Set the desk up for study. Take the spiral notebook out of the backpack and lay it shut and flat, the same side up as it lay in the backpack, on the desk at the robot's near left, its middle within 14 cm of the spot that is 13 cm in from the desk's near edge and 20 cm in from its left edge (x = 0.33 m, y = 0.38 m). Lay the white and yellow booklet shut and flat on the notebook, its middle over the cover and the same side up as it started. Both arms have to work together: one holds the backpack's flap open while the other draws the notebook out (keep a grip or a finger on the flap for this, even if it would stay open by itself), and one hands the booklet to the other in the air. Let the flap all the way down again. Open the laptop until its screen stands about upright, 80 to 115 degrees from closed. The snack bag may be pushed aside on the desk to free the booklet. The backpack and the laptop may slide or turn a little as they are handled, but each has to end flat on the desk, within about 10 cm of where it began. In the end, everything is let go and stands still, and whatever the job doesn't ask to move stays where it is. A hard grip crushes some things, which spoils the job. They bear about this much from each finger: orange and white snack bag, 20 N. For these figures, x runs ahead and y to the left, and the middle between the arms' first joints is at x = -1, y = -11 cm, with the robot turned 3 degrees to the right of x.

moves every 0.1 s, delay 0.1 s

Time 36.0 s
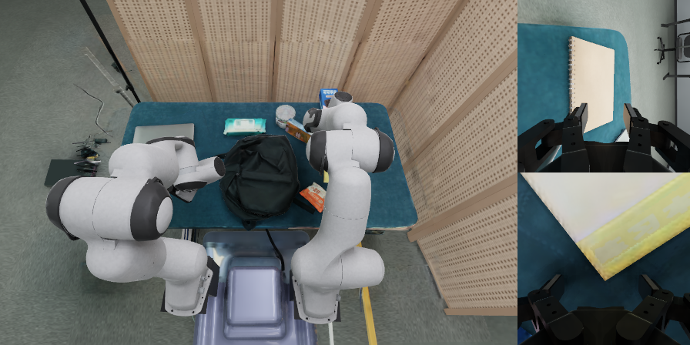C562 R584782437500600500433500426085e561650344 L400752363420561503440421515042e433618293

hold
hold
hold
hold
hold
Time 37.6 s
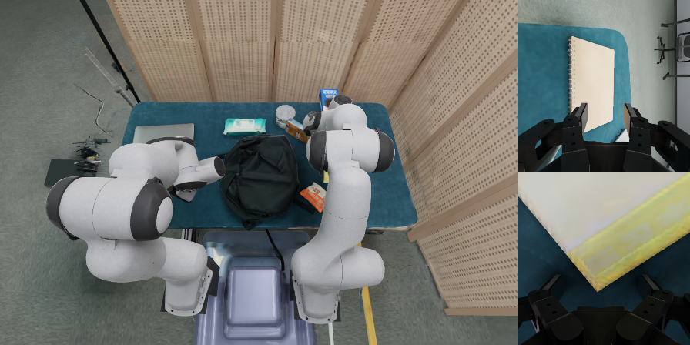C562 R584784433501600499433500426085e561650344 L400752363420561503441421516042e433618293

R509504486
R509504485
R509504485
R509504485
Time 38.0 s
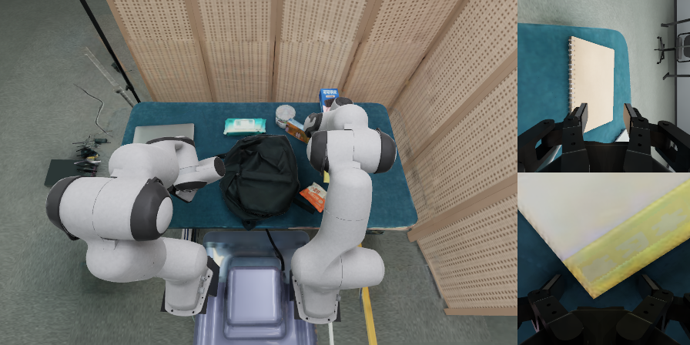C562 R585784431501600499433500426085e562648343 L400752363420561503441421516042e433618293

R509504486
R509504486
R509505487
R509504487
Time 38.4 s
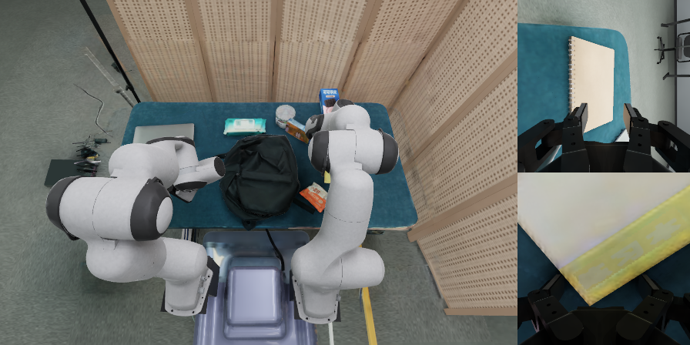C562 R587784428501600499433500426085e562647342 L400752363420561503441421516042e433618293

R509504487
R510504486
R510504486
R510504486
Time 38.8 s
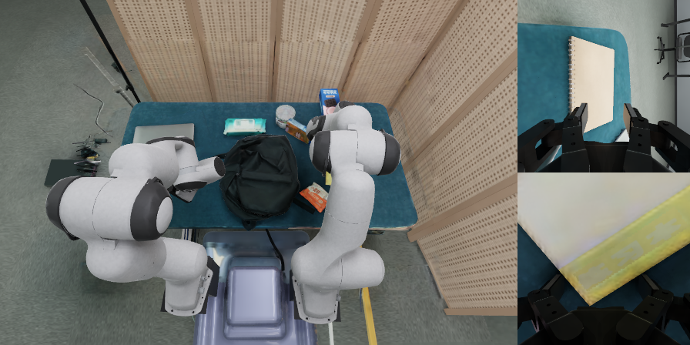C562 R588784425501600499433500426085e563646341 L400752363420561503441421516042e433618293

R509504486
R509504487
R509504487
R509504487
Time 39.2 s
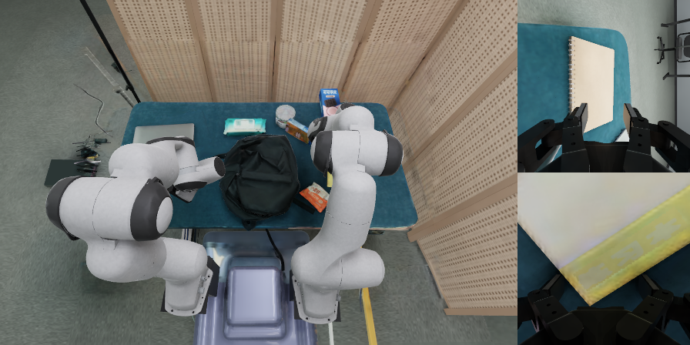C562 R589784423501600499433500426085e563645340 L400752363420561503441421516042e433618293

R509504486
R509504486
R510504486
R510504486
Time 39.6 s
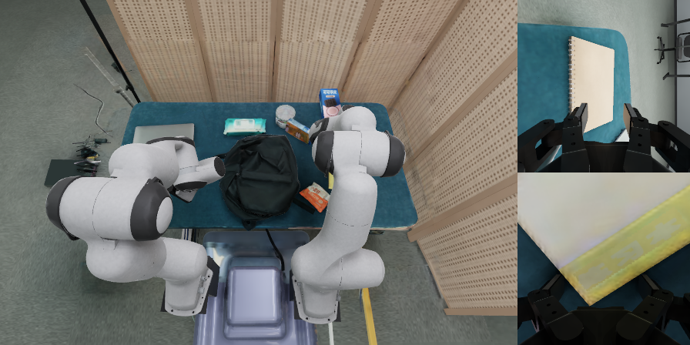C562 R591784420501600499433500426085e564644339 L400752363420561503441421516042e433618293

R510504487
R509504487
R509504487
R509504487
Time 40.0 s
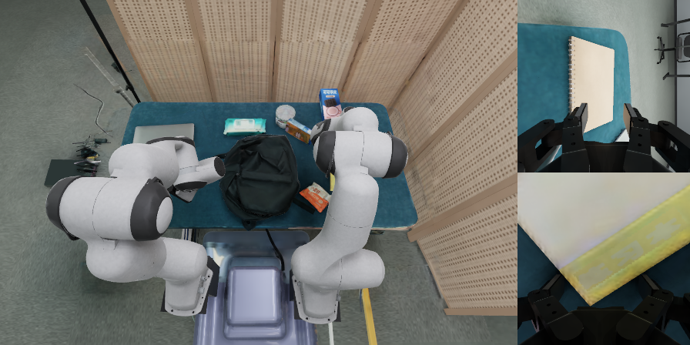C562 R592784418501600499433500426085e564643338 L400752363420561503441421516042e433618293

R509504486
R510504486
R510504486
R510504486
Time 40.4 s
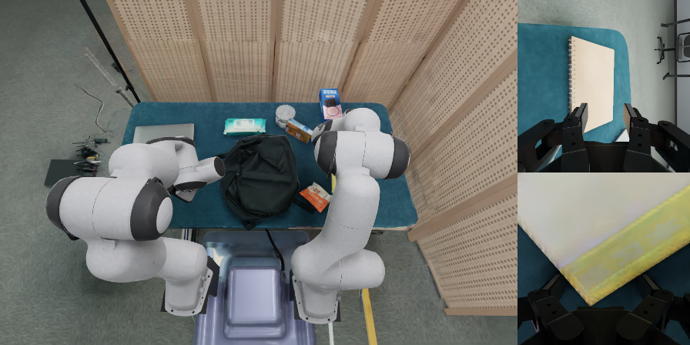C562 R594784415501600499433500425085e565642337 L400752363420561503441421516042e433618293

R509504486
R509504486
R509504486
R509504486
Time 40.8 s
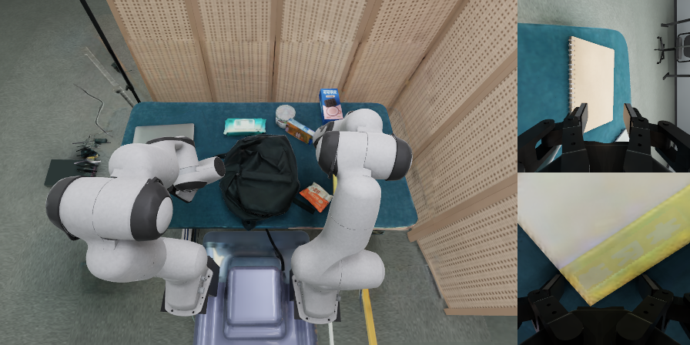C562 R595784413501600499433500425085e566641336 L400752363420561503441421516042e433618293

R509504486
R509504486
R509504486
R509504486
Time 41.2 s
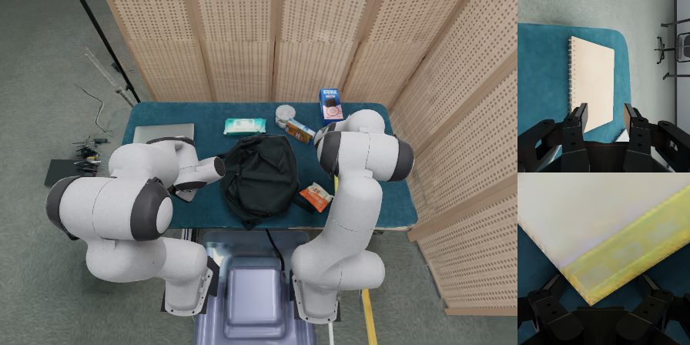C562 R596784410501600499434500425085e566640335 L400752363420561503441421516042e433618293

R509504486
R509504486
R509504486
R509504486
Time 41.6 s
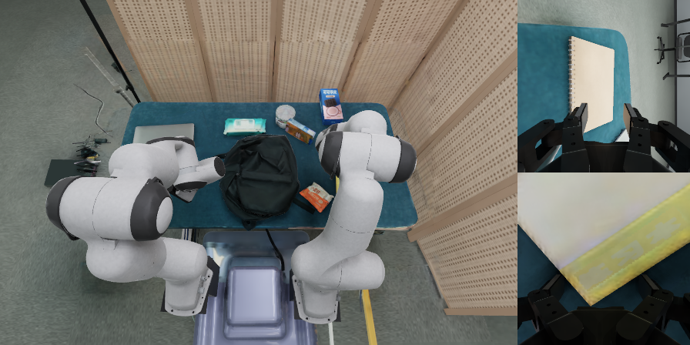C562 R597784408501600499434500425085e567639333 L400752363420561503441421516042e433618293

R509504486
R509504486
R509504486
R509504486
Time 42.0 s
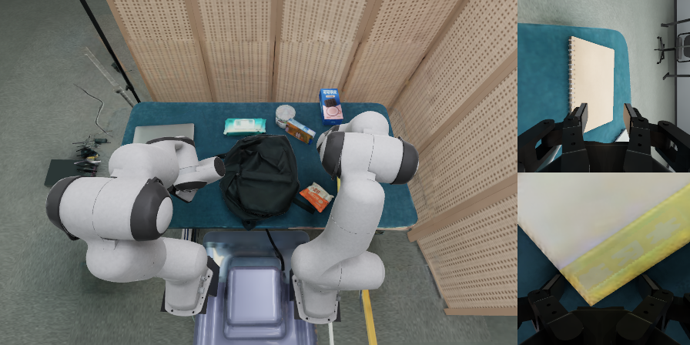C562 R599784405501600499434500425085e567638332 L400752363420561503441421516042e433618293

R509504485
R509504485
R509504485
R509504485
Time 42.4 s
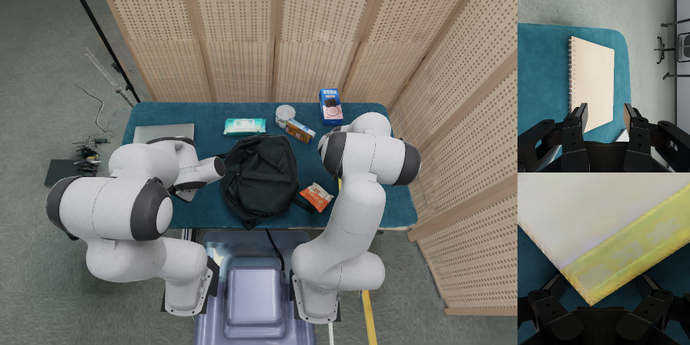C562 R600785402501600499434500425085e568637331 L400752363420561503441421516042e433618293

R509504486
R508504486
R508504486
R508504485
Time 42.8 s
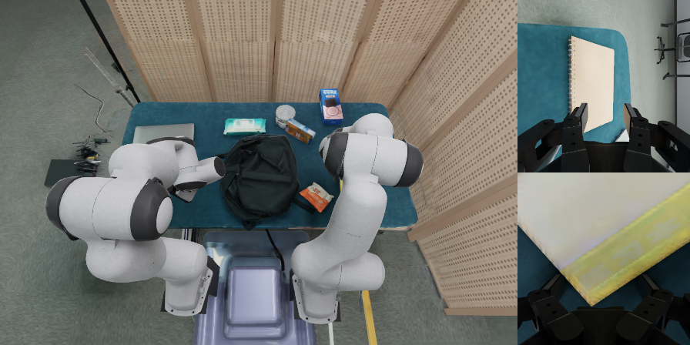C562 R601785400501600499434500425085e568637330 L400752363420561503441421515042e433618292

R509504485
R509504485
R509504485
R509504485
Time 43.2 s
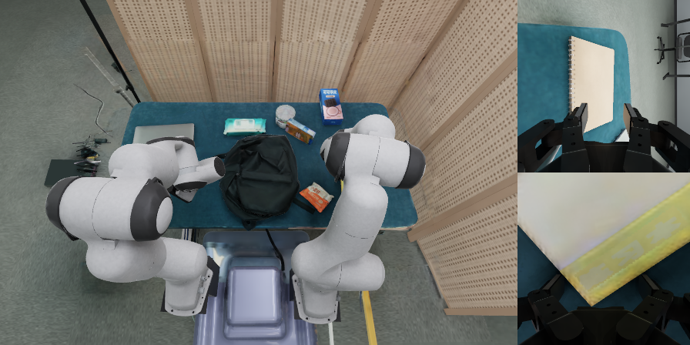C562 R602784397501600499434500425085e569636329 L400752363420561503441421515042e433618292

R509504485
R509504485
R509504485
R509504485
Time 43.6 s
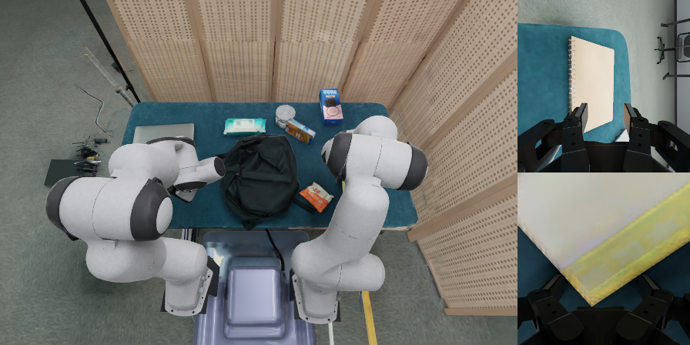C562 R603785394501600499434500425085e569635328 L400752363420561503441421515042e433618292

R509504485
R509504485
R508504488
R506504490
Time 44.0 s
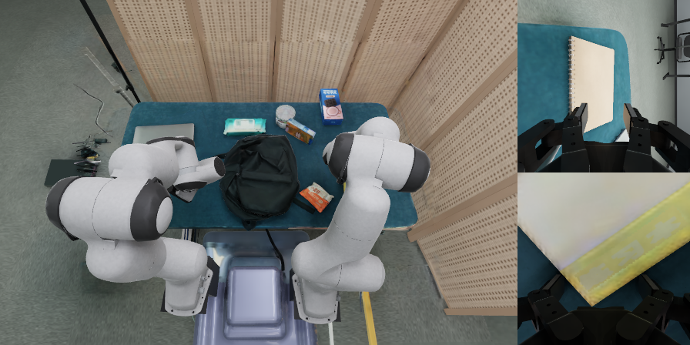C562 R604785392501600499434500425085e570634327 L400752363420561503441421515042e433618292

R505504493
R505504494
R504501497
R503499499
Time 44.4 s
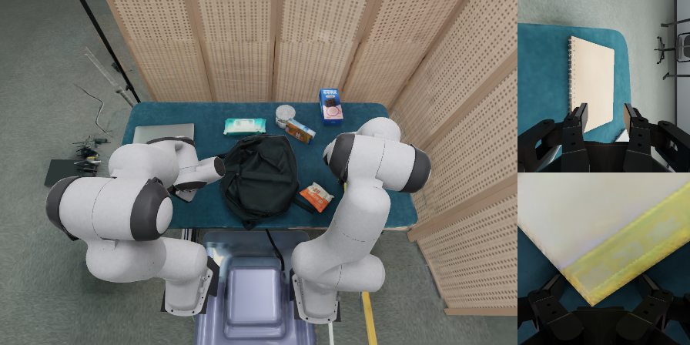C562 R605785391501600499434500425085e570634327 L400752363420561503441421515042e433618292

R502499500
hold
hold
hold
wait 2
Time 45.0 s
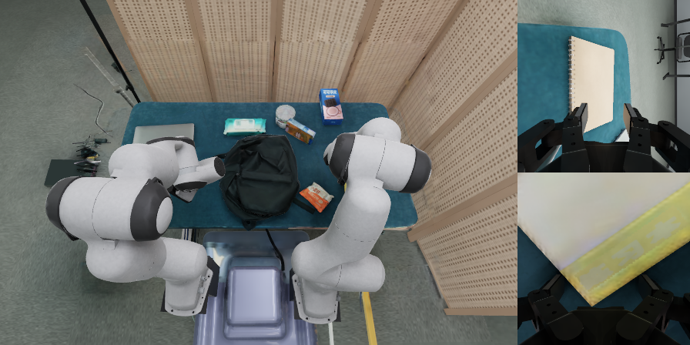C562 R605785391500600499434499425085e570634327 L400752363420561503441421515042e433618292

hold
hold
R499499502
R498499503
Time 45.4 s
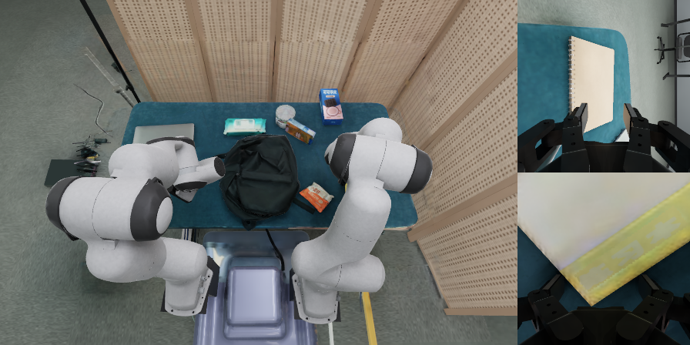C562 R606784390500600499434499425085e570634326 L400752363420561503441421515042e433618292

R498499503
R498499503
R499499503
R499500503
hold
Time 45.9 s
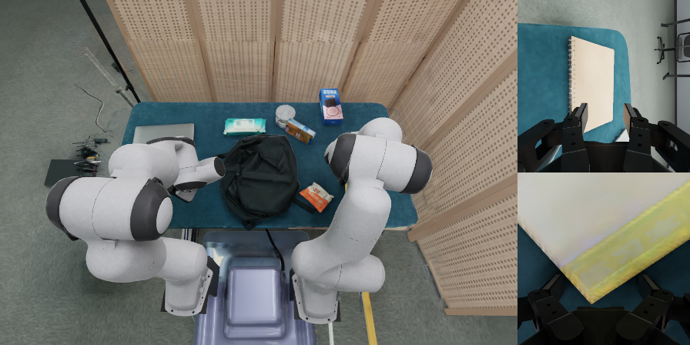C562 R605784391499600499435499424085e570634326 L400752363420561503441421515042e433618292

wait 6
R500502500
R500503500
R500505500
R500506500
R502506497
R504506495
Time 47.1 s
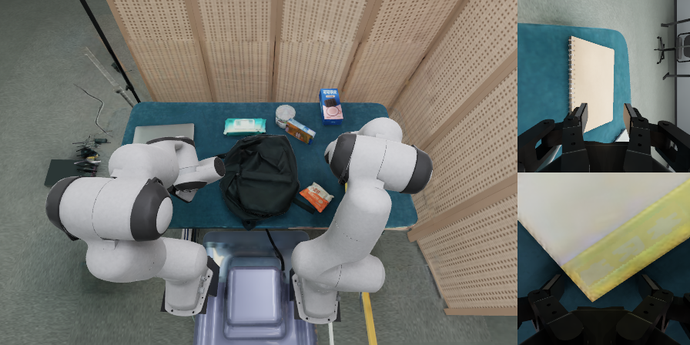C562 R605784391499600499434499425085e571634326 L400752363420561503441421515042e433618292

R506506492
R507505490
R507505489
R506505489
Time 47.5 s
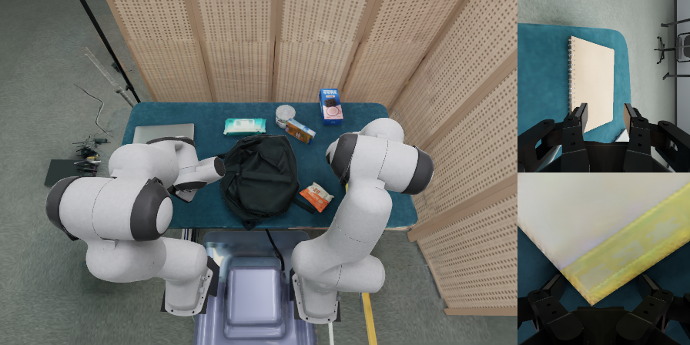C562 R606784390499600499434498425085e571634326 L400752363420561503441421515042e433618292

R506504488
R507504486
R509504483
R509504481
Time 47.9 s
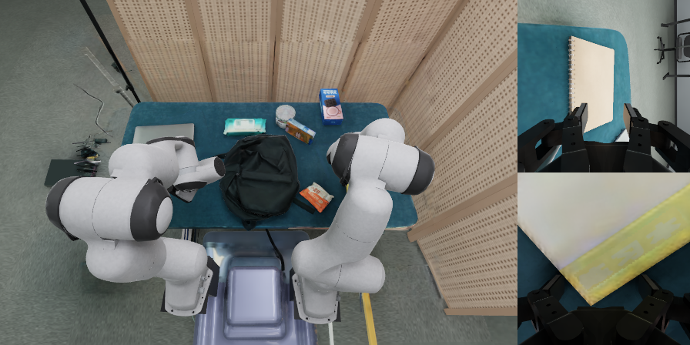C562 R607784389498600499435498424085e572634326 L400752363420561503441421515042e433618292

R509504480
R508504479
R500500500500500500500
hold
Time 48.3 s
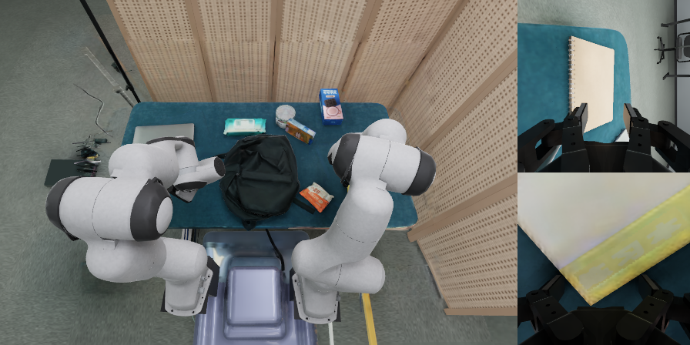C562 R608785388498600499435498424085e572634326 L400752363420561503441421515042e433618292

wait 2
R499499503
R498497506500501499500
R498497506
R497496508501501498500
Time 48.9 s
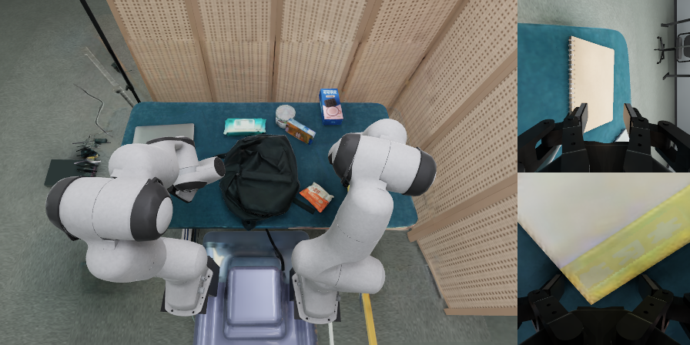C562 R608784389498600499435498424085e572634326 L400752363420561503441421515042e433618292

R496496508
R497497506
R498498504
R499498502
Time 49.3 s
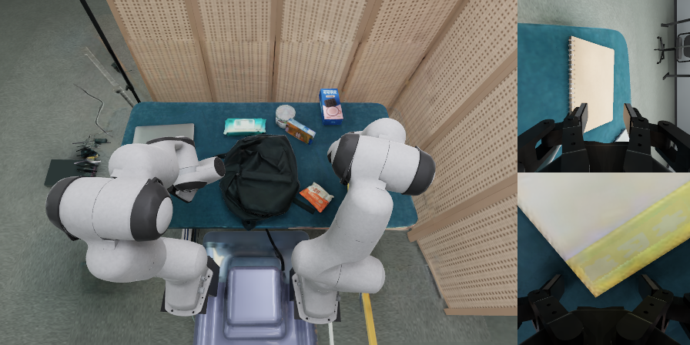C562 R607783391499600500435499424085e572634326 L400752363420561503441421515042e433618292

hold
hold
hold
hold
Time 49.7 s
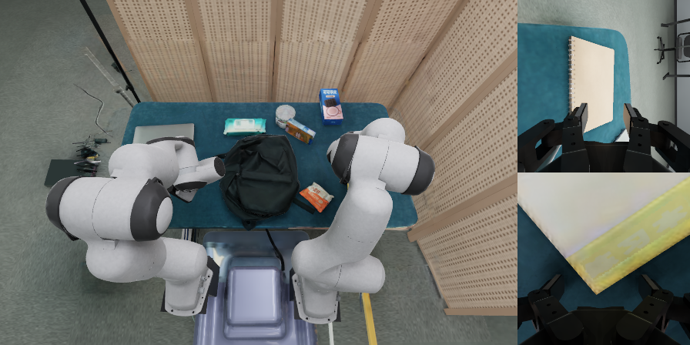C562 R607783392499600500434499425085e571634326 L400752363420561503441421515042e433618292

R502499499
R503500498
R503500498
R502500498
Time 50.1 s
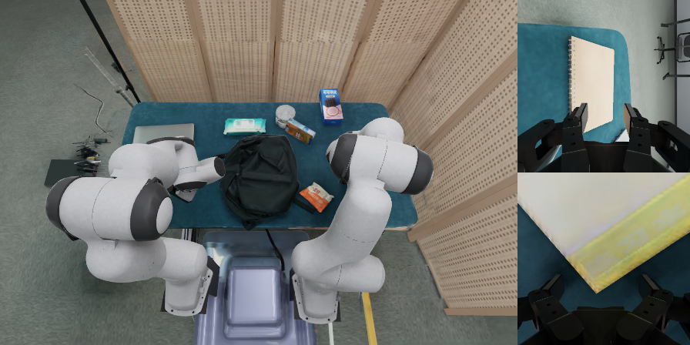C562 R607783392500600500434500425085e571634326 L400752363420561503441421515042e433618292

hold
hold
hold
hold
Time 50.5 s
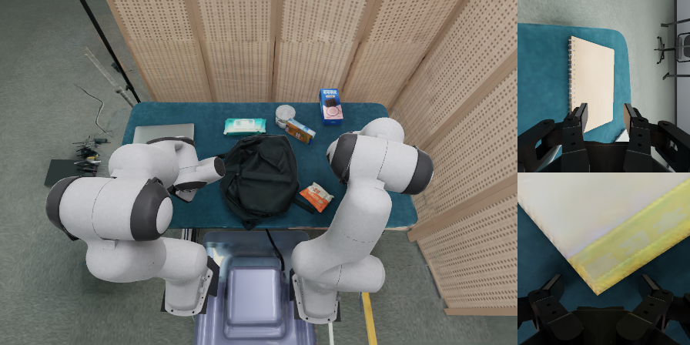C562 R607783391500600499434500425085e571634326 L400752363420561503441421515042e433618292

R499502499
R499503499
R499505499
R499506500
R499507500500500499500
R500509501
R501508499
R502508497
R503508495
R504507493
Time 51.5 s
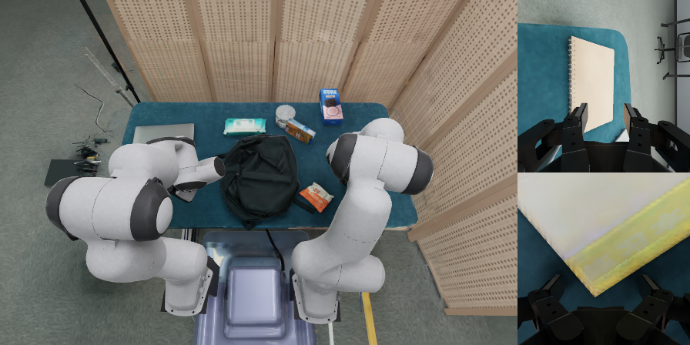C562 R607784390500600499434500425085e571634326 L400752363420561503441421515042e433618292

R505507493
R506506492
R506505492
R507504492
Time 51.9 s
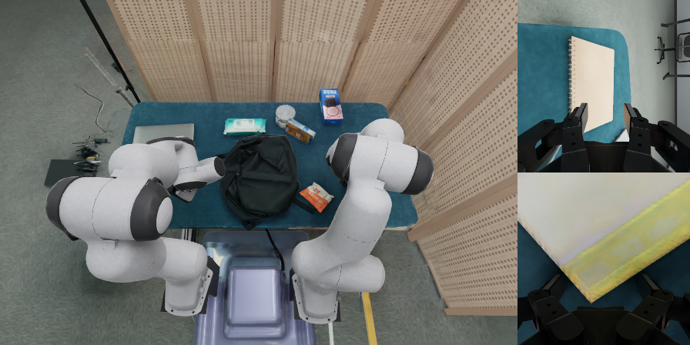C562 R608785389501600499433500425085e571634326 L400752363420561503441421515042e433618292

R507503491
R507503489
R508503487
R509503486
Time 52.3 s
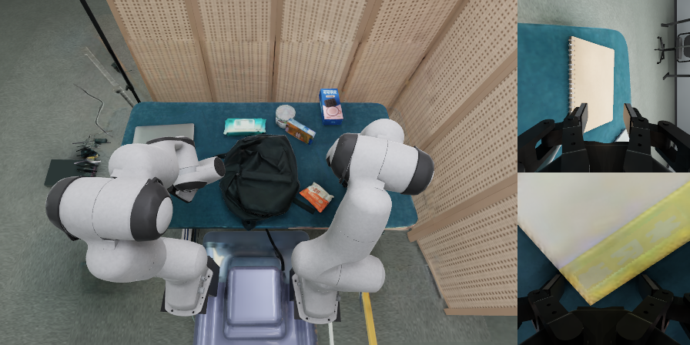C562 R608785388501600500433500426085e571634326 L400752363420561503441421515042e433618292

R509503485
R509503484
R508503483
R508503483
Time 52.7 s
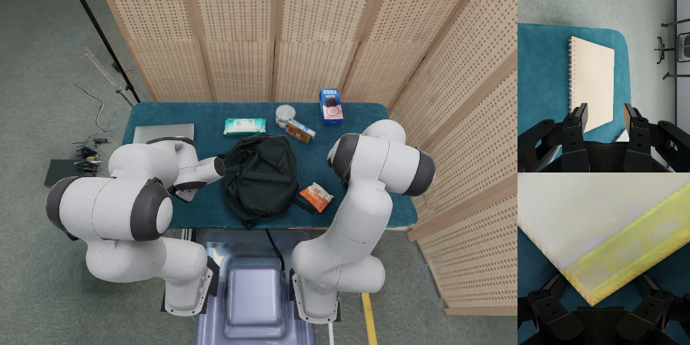C562 R609785386501600500432501426085e572633325 L400752363420561503441421515042e433618292

R508503483
R508504483
R508504483
R508503483
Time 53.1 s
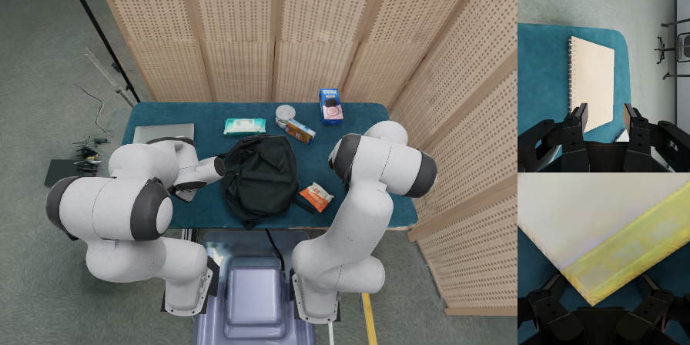C562 R610785384501600500432501426085e572633324 L400752363420561503441421515042e433618292

R508503483
R508504483
R508504483
R507503483
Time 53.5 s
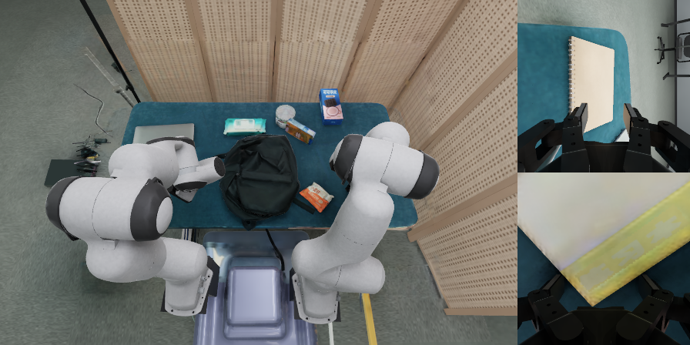C562 R611785382501600500432501426085e573632323 L400752363420561503441421515042e433618292

R507504482
R507504482
R508504482
R508504482
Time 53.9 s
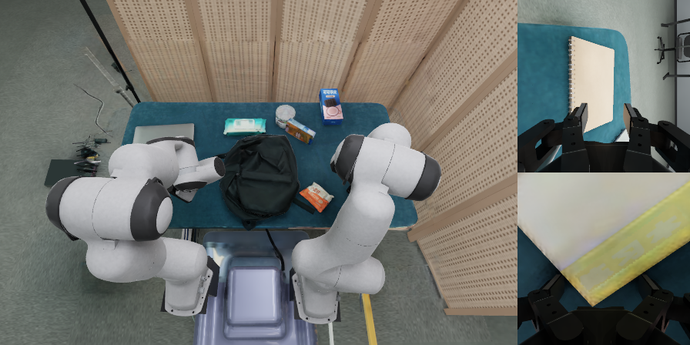C562 R612785380501600500432501426085e573632323 L400752363420561503441421515042e433618292

R508504482
R508504482
R508503482
R508503482
